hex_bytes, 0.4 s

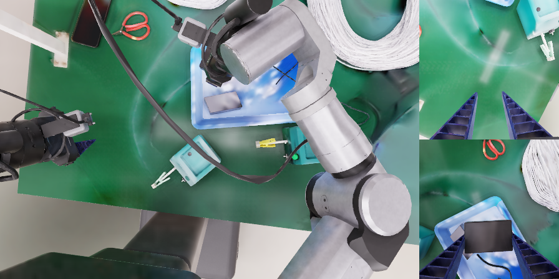R -36 694 172, -38 91 17, 41 0 91, 71. L -338 701 -2, 35 93 14, 35 1 -94, 41. Camera 868, -7 100 -3, 100 7 0

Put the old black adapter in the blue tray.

6C17F1B5688C80B6B5B6480080080080080080098C
